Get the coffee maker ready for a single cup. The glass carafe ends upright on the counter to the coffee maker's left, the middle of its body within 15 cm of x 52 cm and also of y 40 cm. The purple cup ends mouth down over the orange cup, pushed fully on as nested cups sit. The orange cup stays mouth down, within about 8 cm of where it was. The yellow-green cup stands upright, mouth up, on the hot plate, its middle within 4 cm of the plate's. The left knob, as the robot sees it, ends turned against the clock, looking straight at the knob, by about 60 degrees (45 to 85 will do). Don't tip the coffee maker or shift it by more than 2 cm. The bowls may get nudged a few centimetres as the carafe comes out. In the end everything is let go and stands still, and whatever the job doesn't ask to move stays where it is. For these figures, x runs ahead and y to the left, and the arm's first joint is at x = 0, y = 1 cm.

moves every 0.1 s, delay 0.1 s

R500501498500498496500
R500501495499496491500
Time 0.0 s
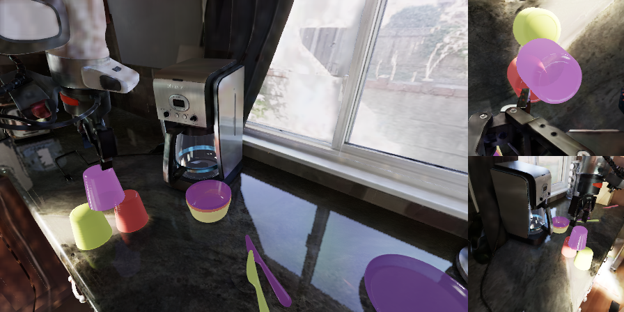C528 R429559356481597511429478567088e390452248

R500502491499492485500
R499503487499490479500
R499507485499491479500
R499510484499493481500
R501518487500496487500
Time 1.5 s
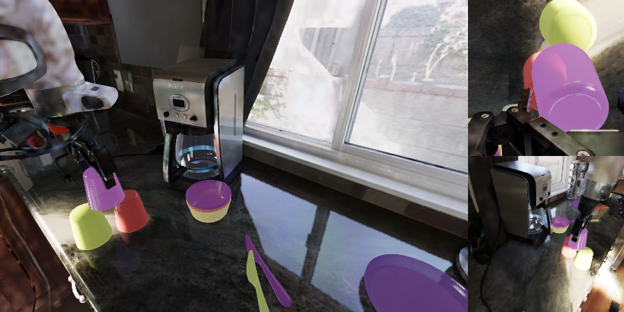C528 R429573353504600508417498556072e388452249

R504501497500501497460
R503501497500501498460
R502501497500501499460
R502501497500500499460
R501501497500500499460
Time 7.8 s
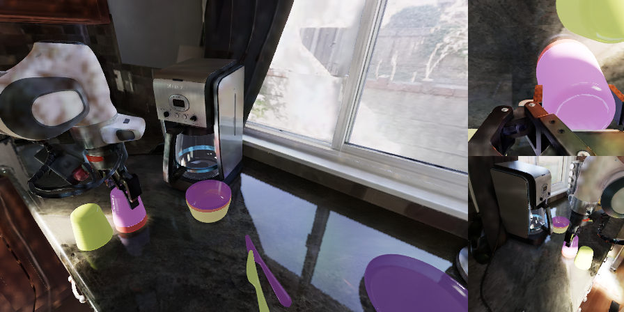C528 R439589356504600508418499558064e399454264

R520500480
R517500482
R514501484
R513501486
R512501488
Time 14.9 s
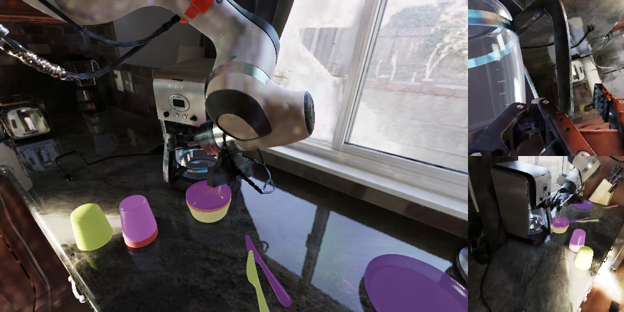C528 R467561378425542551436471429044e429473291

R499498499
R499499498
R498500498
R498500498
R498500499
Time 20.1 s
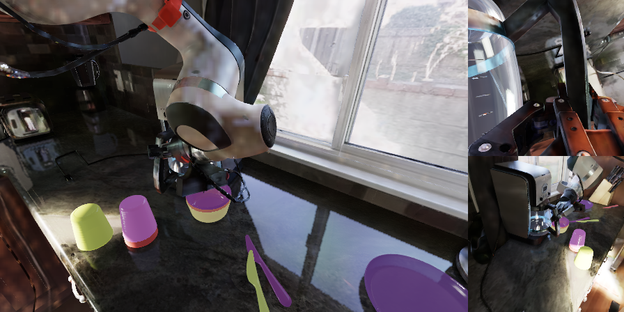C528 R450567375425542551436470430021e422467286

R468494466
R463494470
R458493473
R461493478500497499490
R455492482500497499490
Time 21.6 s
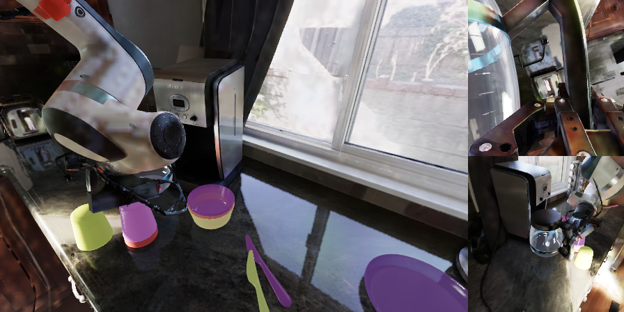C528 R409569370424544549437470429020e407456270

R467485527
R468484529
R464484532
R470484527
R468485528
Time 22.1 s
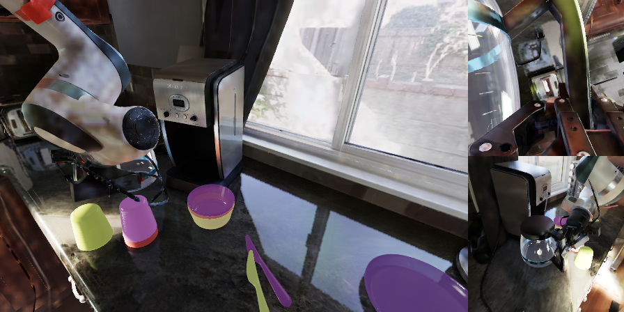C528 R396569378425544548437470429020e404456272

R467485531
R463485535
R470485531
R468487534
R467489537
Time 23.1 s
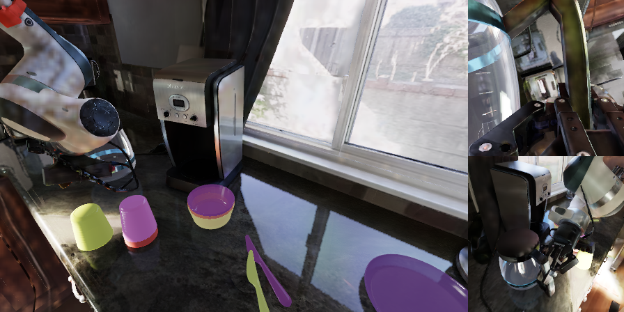C528 R376571390425545549436469430020e400458277

R486505526
R489501523503499501490
R491499522504499500490
R493498521505499500490
R493498519504499500490
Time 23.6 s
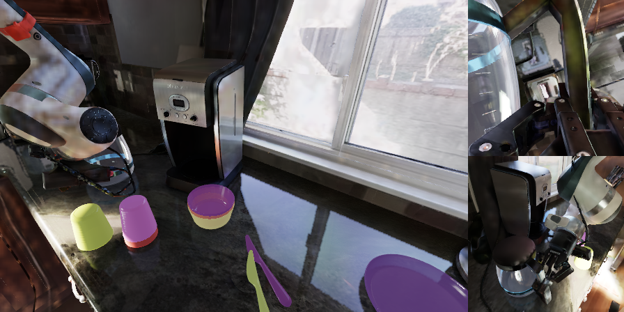C528 R374575392425544549436468430020e400459282

R493500518504498500490
R493500517503498500490
R493502516503498500490
R493504515
R494503514
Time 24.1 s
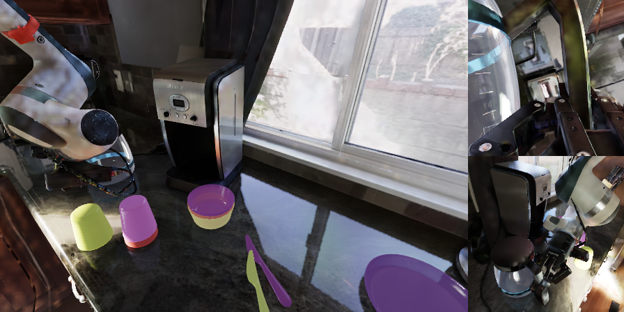C528 R373576393425544549436470430020e400460283

R494502513
R494501513
R494501513
R494501513
R494501511
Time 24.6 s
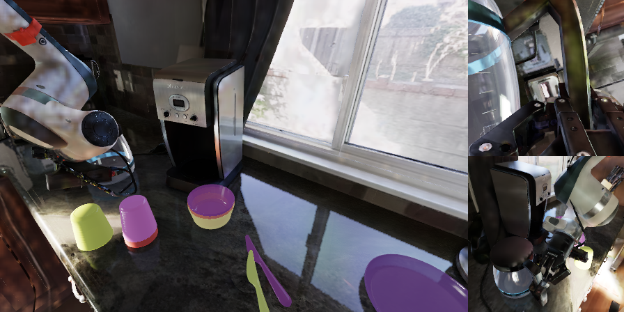C528 R373576395425544549436470429020e400461285

R496501508
R499501504
hold
R502500498
R502500497
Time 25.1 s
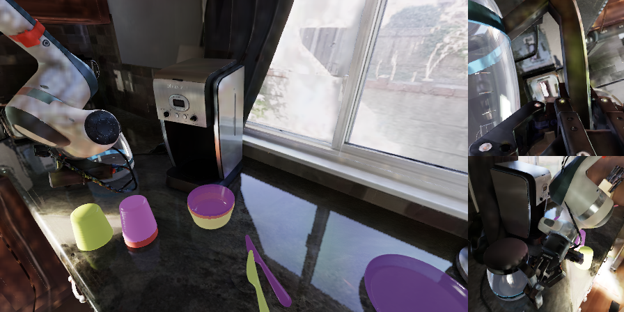C528 R371576397424543549437471428020e400462287

R502500497
R502500497
R501500497
R500500497
R500500497
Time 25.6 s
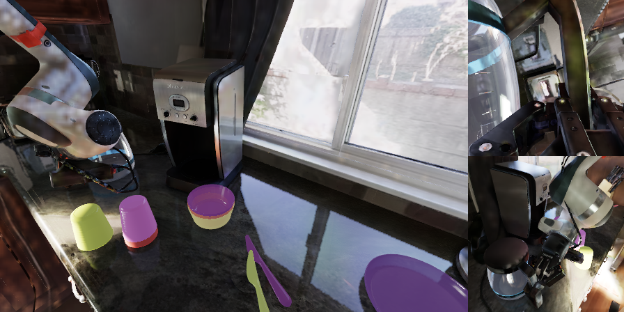C528 R372576397424543549437471428020e400462287

R500500497
R500500497
R500500497
R500500497
R500500497
R500500498
R500500498
R500500498
R500500498
R500500498499501500523
R500500498499501500523
R500500499499501500523
R500499501500500500515
R500496504500500500506
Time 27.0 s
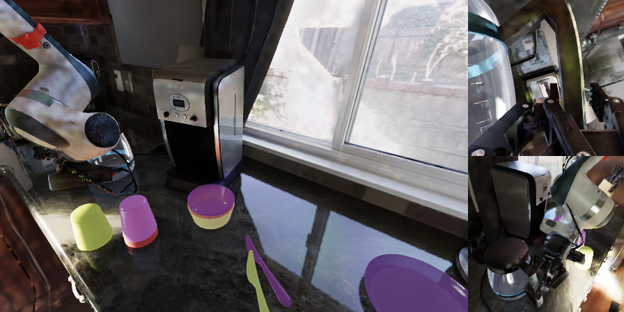C528 R372578396424543549437470428043e400461286

R501496504
R501496504
R500498504
R500499503
R500501503
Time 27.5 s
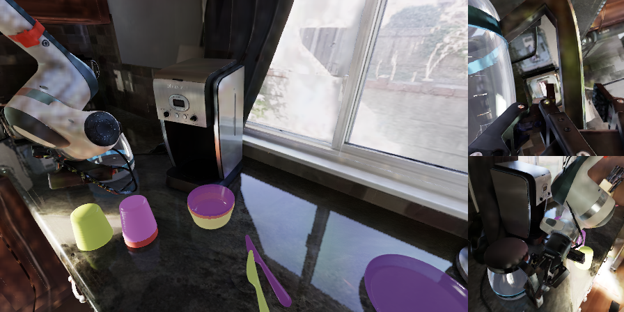C528 R372576396424543549437471428043e400461286

R500501502
R500502502
R510496495
R520491488
R534485476500498498500
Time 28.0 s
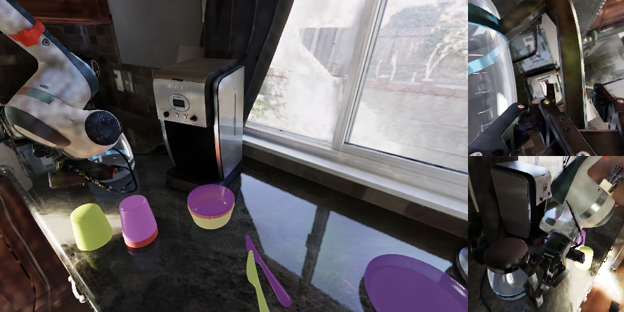C528 R373576396424543549437470429043e400461284

R544480465500496496500
R549482452500491491510
R548486444500486486510
R545490440500483483515
R541493439500482482507
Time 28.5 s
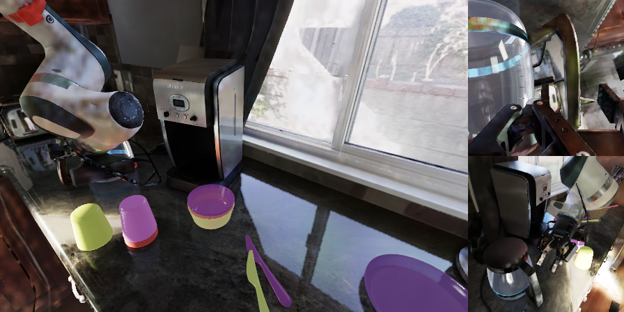C528 R394572384427555541441479422054e403458276

R540495440500481482513
R540496440499481482507
R540496441500481482513
R541496441500480482507
R541497441501480482513
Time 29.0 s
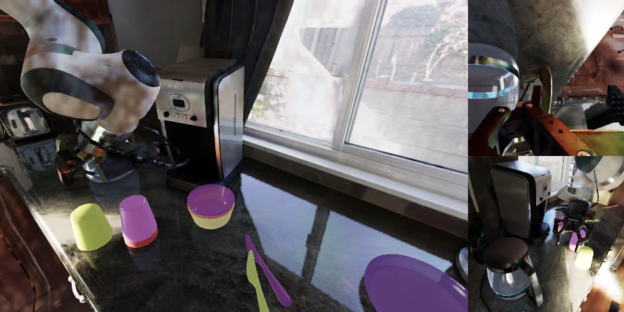C528 R412572365437574524456491411074e403454265

R541497441501479482507
R539501442501479482513
R536505442501479482506
R518516457501484488506
R502526472501489493500
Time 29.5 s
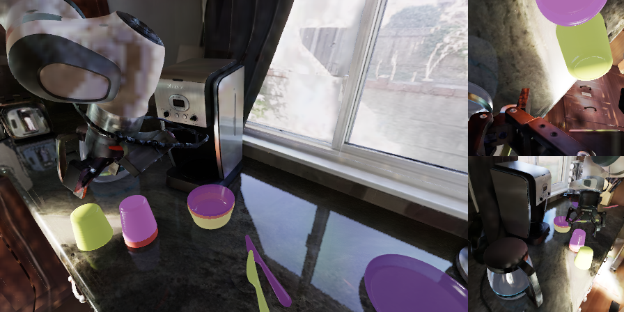C528 R430573347454588510475498403087e401453257

R494524484502493497500
R493519490501495499500
R494511494501496499500
R495506496501496500500
R496505497501496500500
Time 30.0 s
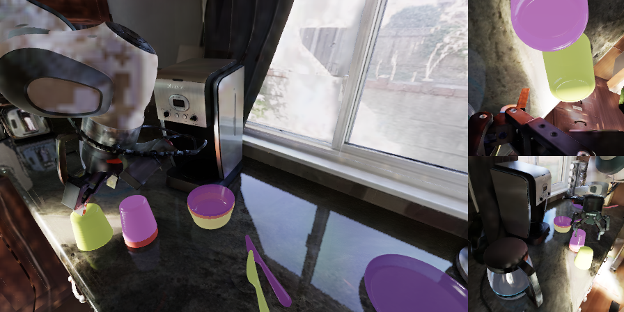C528 R429577343456589509479499402088e401453255

R496505497501496500500
R496504497
R497504498
R499502499
hold
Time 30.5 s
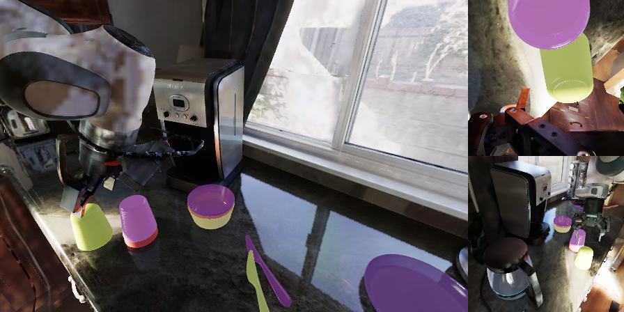C528 R428579343455589508482500402088e401453255

hold
hold
R496510500
R491520500
R486530500
R482535501
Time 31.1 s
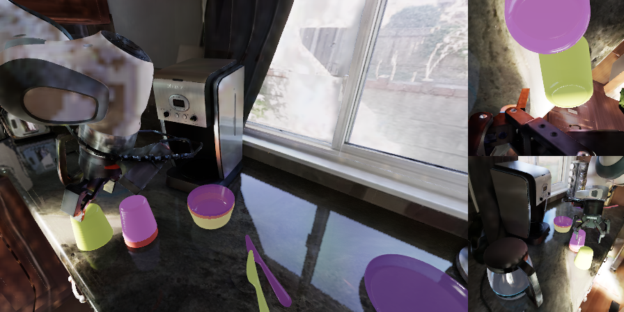C528 R426584342456590508482500402088e402453258

R481534503
R482531505
R485524506
R488518506
R490512506
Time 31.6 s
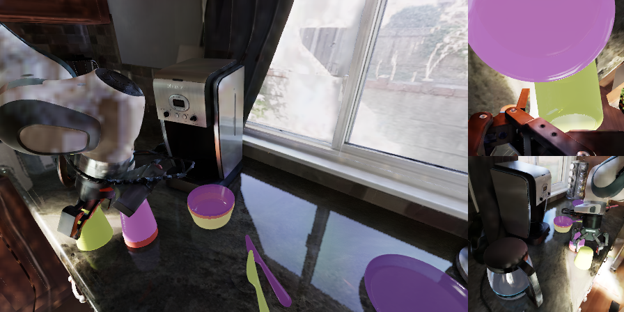C528 R421595342456590507483499401088e403454264

R492509506
R494505505
R495502504
R495500504501502501460
R495499504501502501460
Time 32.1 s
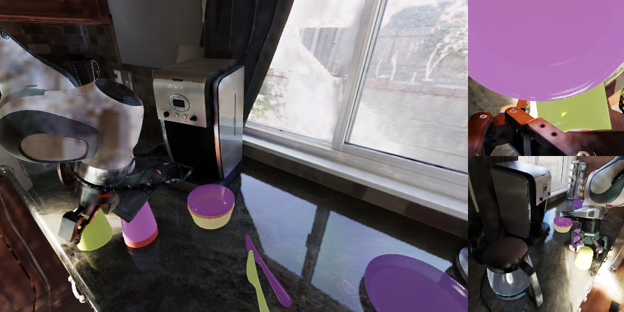C528 R421597342456590507483499401086e403455266

R495499504501502501460
R495499504501502501460
R496499503501501501460
R498499502501501501460
R499499500501501501460
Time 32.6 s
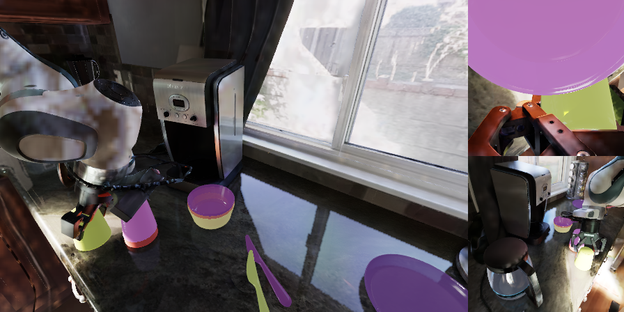C528 R419596343456589508482500402067e403455266

hold
hold
hold
hold
R502487499499500496490
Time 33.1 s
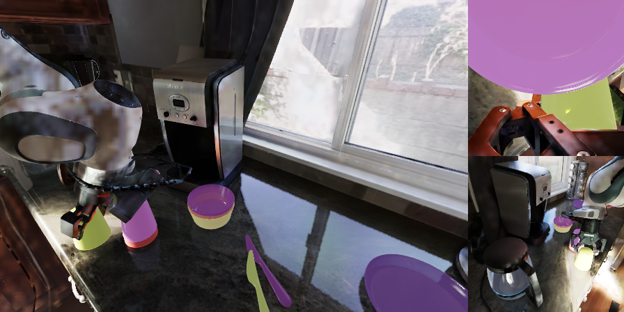C528 R419596344455589509481500402067e403454265

R502475499498500493490
R502473501497500485490
R500474504496500479490
R498482505495501475490
R496491506495501474490
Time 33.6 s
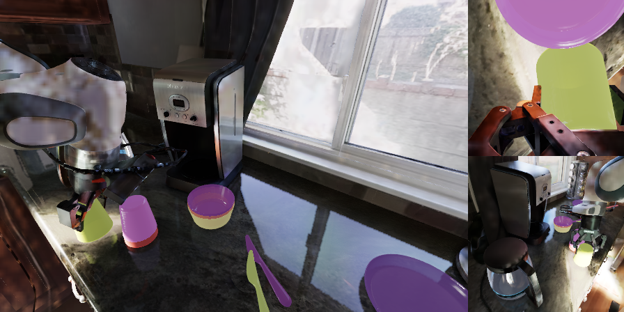C528 R420590346471595506483500401067e399453260

R497497506495502473490
R499500507495502473490
R502501506495503473490
R504500506495503473490
R505499506496503472490
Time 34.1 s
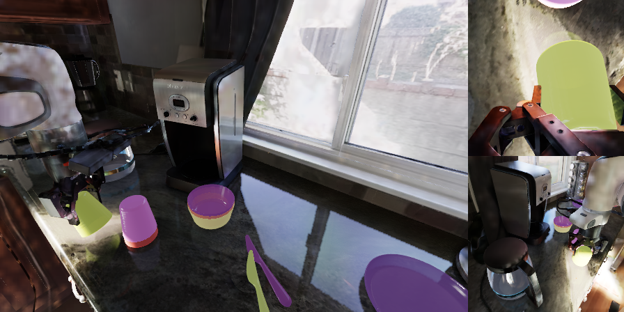C528 R419590347504600498484499401067e395453258

R505499507496503472490
R505500507496503472490
R506500508496503472490
R507499511496503472490
R507498514496503472490
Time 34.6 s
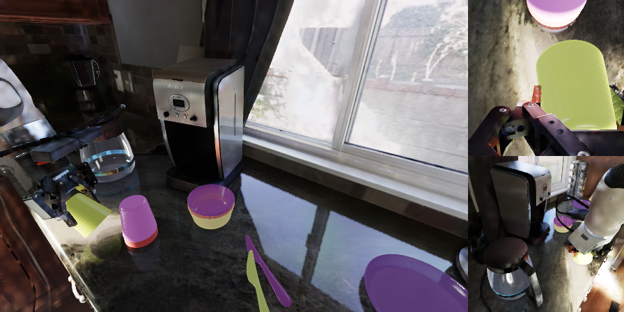C528 R419591346541591492484499401067e392453263

R507498516496503472490
R506498517497503472490
R504498519497502471490
R503499520498502471490
R501499521498502471490
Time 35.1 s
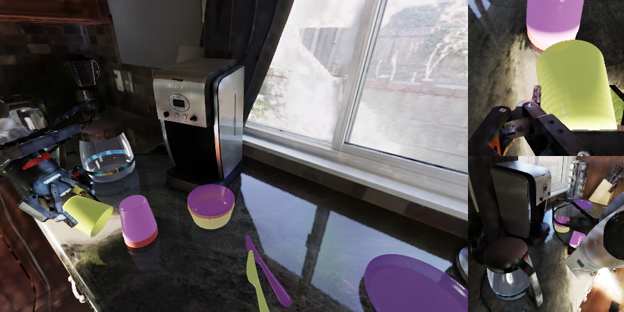C528 R420590347566574486483497402067e393456274

R501500521498501471490
R501500521499501471490
R501501522499501471490
R500507521500500475490
R500512520501500479490
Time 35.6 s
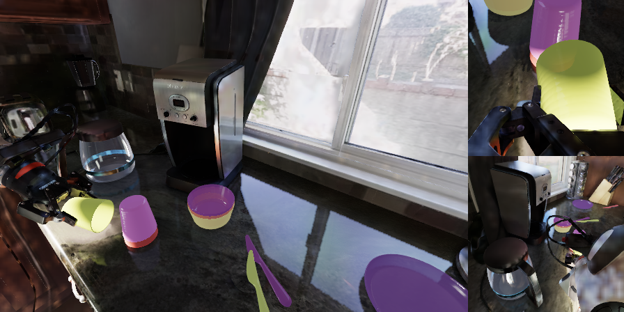C528 R420591348587547482482495402067e393465292

R501515519502500483490
R503510518503500488490
R504507517504500491490
R504504517505500492490
R504503516505500493490
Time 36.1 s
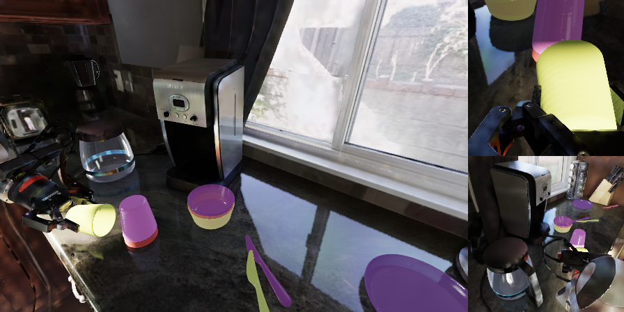C528 R420596349590539480481494402067e393471302

R503503515505499493490
R502505514505499494490
R502507514505499494490
R502507514505499495490
R502506514505499495490
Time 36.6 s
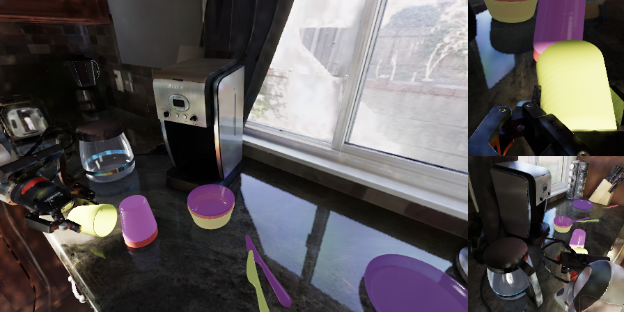C528 R420597349591537480481495402067e393473304

R502506513505499496490
R502505513505499496490
R502505513505499496490
R502505513505499496490
R501505511504499497490
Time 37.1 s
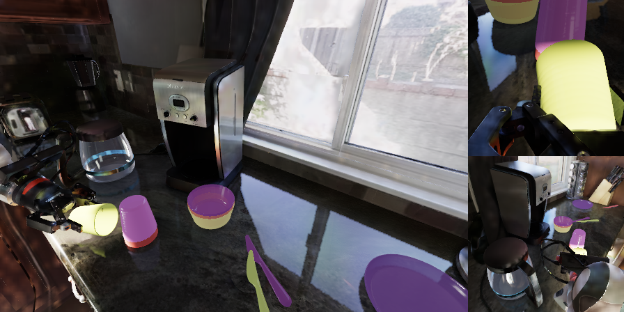C528 R421597351592535482481498402067e392474305

R500505508503499498490
R499505505
R499505502
R499505501
R499505500
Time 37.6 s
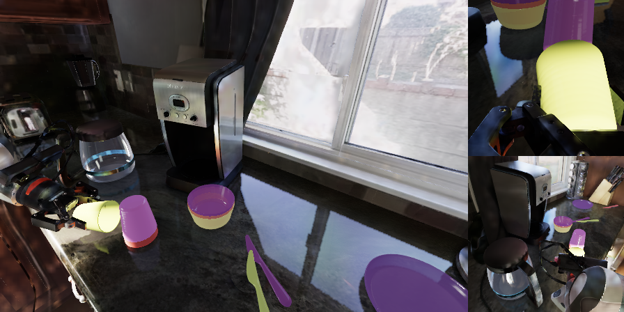C528 R421597352593533483482500402067e392475306

R499505500
R499503500
R500500500500500500490
R500500500500500500522
R500500500500500500522
R500500500500500500522
R500499500500500500515
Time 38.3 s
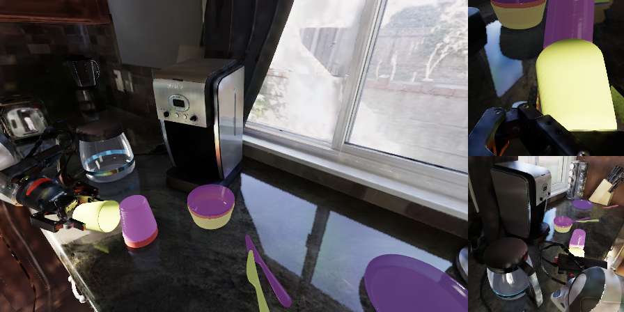C528 R421598352593533482481500402082e392476307

R500496500500500500506
R500494500
R501494500
R501494499
R501494499
R501495499
R501495498
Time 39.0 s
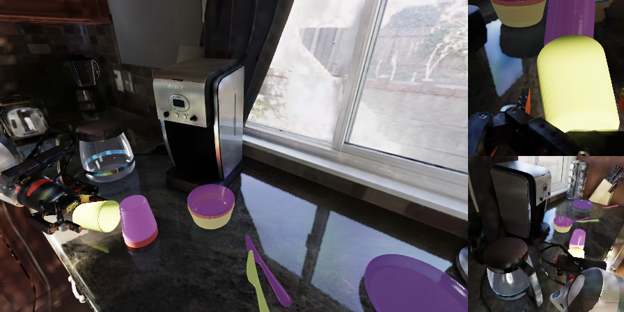C528 R421597353593533483481501402088e392476307

R501497497
R501499496500499505500
R501500496500499509500
R501502496502499517500
R502502496503500523500
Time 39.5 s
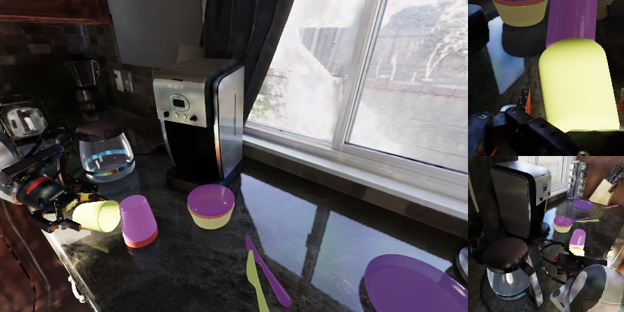C528 R421598354591538484483501402088e393473303

R503501494503501527500
R502499493504501528500
R501499492504501528500
R499500491505500528500
R498500491505500528500
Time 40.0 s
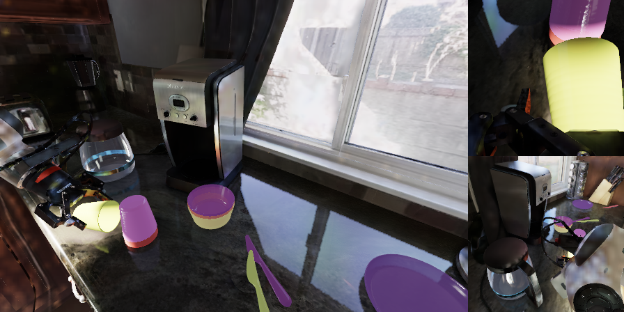C528 R422599354571570487482500402088e397462288

R497500492505500528500
R498500493505500528500
R499500495505500528500
R500500495505500528500
R500501496505500527500
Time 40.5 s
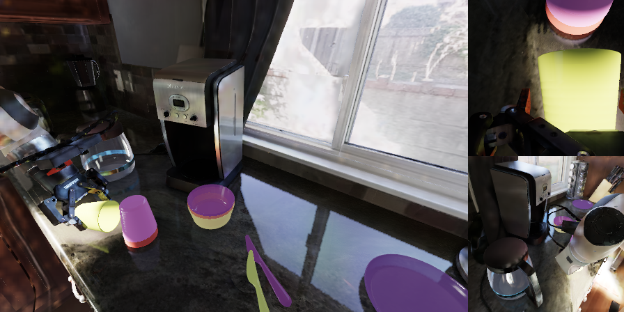C528 R422600353542591492482499402088e398457276

R500501497506500527500
R500501498506500527500
R500501499506500527500
R501501499506499526500
R501501500506499525500
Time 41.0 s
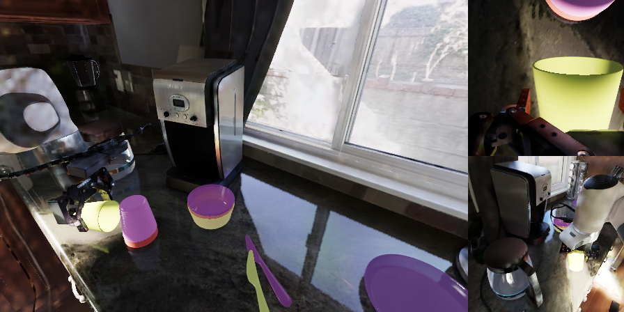C528 R421600352507600497481499402088e399455270

R502501500506499524500
R502501501505500521500
R502501501504500517500
R500502501502500511500
R499502503501499507500
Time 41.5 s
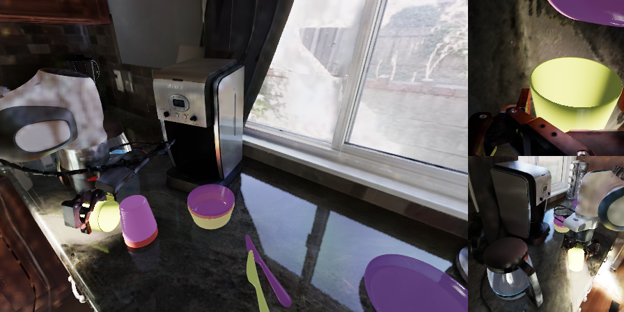C528 R422600351487599504481501402088e400455269

R498501504500499505460
R497501503499500504460
R498502503499500504460
R498501503499501503460
R499502504499501503460
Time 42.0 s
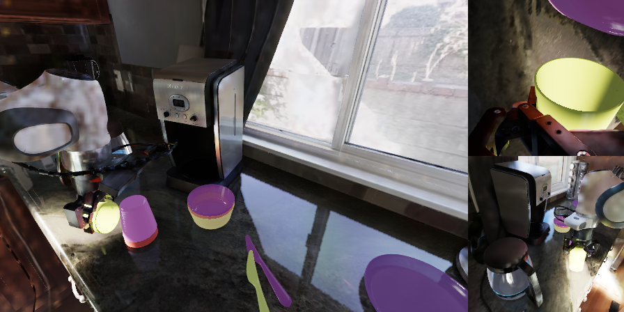C528 R422600351484599504482501402073e401455270

R500502504499500502460
R500502503499500501460
R500502502
R499502501
R499502499
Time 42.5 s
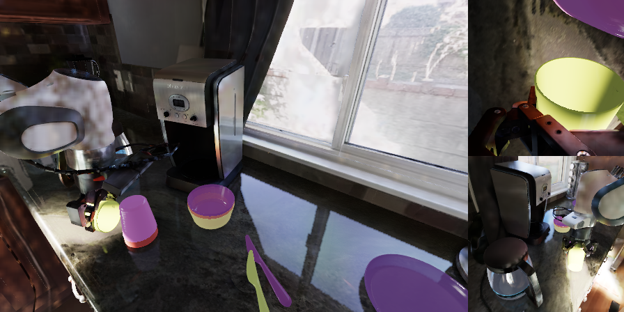C528 R422600352483598503482500402073e401455270

R499502499
R500489499500499498490
R500475499501498496490
R506463502500498488490
R512453504499498480490
R516452505498499474490
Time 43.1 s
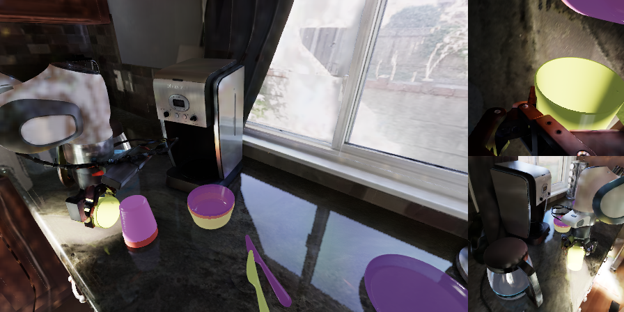C528 R423595354489599502485500401073e399455268

R518455505497501472490
R520461506497502471490
R522464507497502471490
R523466509497502471490
R523467510498502471490
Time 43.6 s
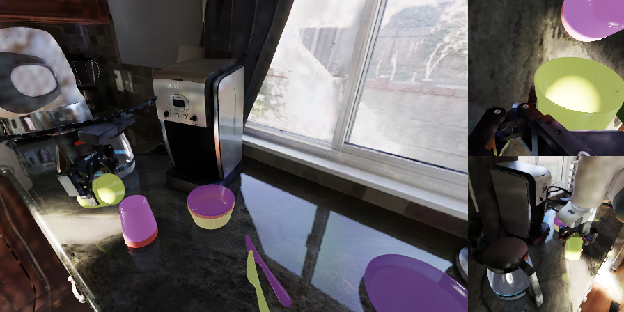C528 R429582357526596496487499401073e393453263

R524468513499500471490
R524470515501498471490
R524475517503494472490
R523480519504491473490
R522486520505488476490
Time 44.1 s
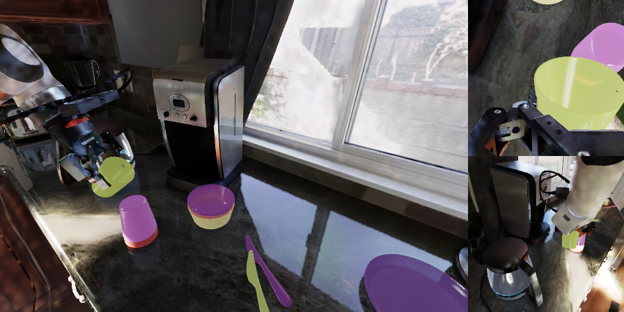C528 R437574361555583497494501400073e392454264

R521490520506486478490
R519495520507483481490
R517499518508481483490
R514503517508478485490
R512506515508477487490
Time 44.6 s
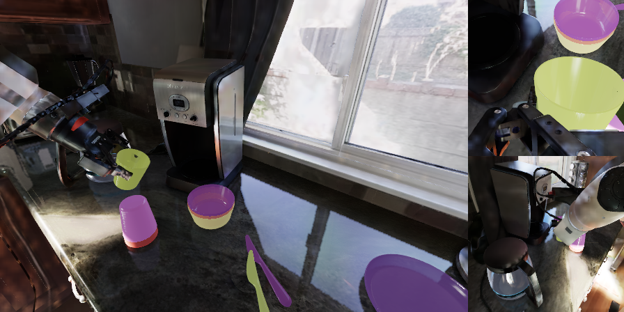C528 R446572369574566515517504401073e394454267

R510507514508476488490
R509508513508476489490
R508508512508476490490
R508509512508476490490
R508509512507476491490
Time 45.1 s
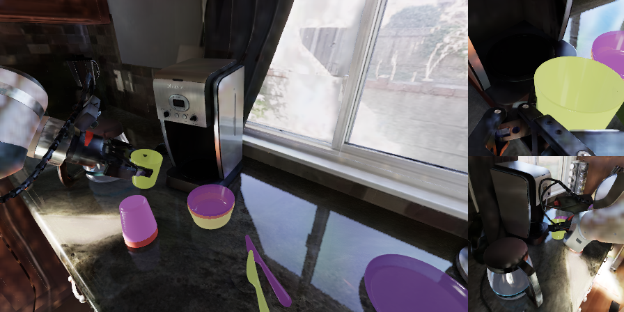C528 R452574375576549543546505411073e398455270

R507510512507476491490
R510510514506477490490
R513511517506478489490
R515512520506483491490
R516513523505487493490
